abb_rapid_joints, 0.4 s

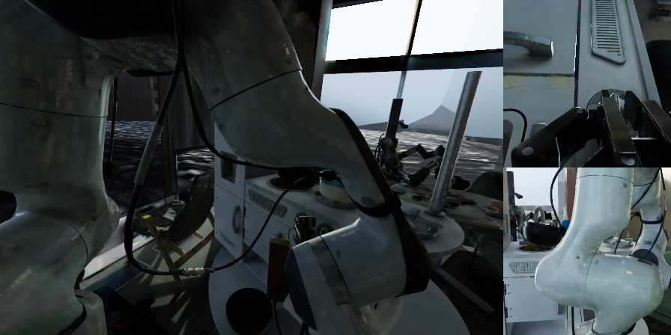R joints -55 11 -6 -143 90 88 -66, 439 -231 401, 87 49 1, -1 0 100, 21. Camera -79 -352 687, 86 46 -24, 48 -88 4
MoveAbsJ [-54.7,11.1,-6.0,-143.2,90.4,88.4,-66.1], vmax, fine, tool0;
g_MoveTo 20.7;

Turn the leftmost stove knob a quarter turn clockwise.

MoveAbsJ [-58.0,5.1,-10.7,-151.9,90.2,88.8,-68.6], vmax, fine, tool0;
g_MoveTo 70.3;
